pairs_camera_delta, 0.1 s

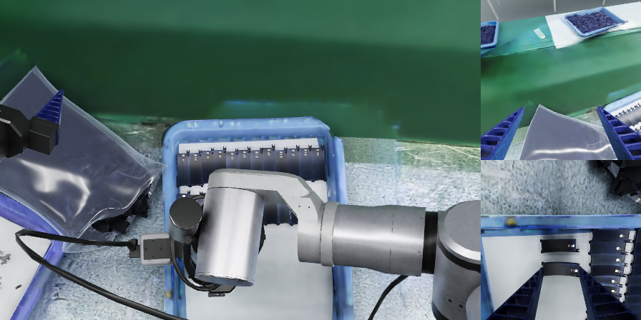R -37 137 1121, -17 25 95, -5 -97 24, 51. L -270 -95 943, 28 -63 73, 94 32 -9, 103. Camera 1156, 0 -25 -97

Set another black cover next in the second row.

R: position x=+33 y=-18 z=-1 rotation rx=+0.1 ry=-0.3 rz=-0.2 grip=-6
